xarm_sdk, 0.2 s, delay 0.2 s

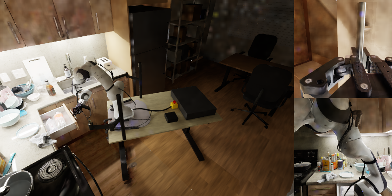R 520 -201 -87, 63 40 -66, 59 30 75, 13. Camera 6 1241 1117, -20 -78 -60, -97 25 0
arm.set_servo_cartesian([520.1, -200.7, -86.9, 131.6, -2.8, 120.2])
arm.set_gripper_position(127)

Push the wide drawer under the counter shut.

arm.set_servo_cartesian([637.7, -145.9, -87.5, 120.3, -1.9, 120.6])
arm.set_gripper_position(0)
